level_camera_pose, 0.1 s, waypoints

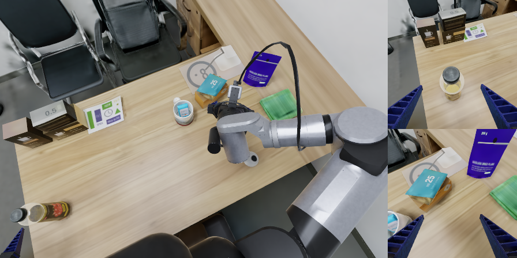R 140 701 352, 12 64 76, 99 0 -16, 103. L -554 625 -97, -9 57 82, 99 0 10, 103. Camera 892, -1 94 33, 100 1 0
R535675338512564576599500484103 L362656226491557582599500510103

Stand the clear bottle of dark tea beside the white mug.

L361657224490557581599500512103
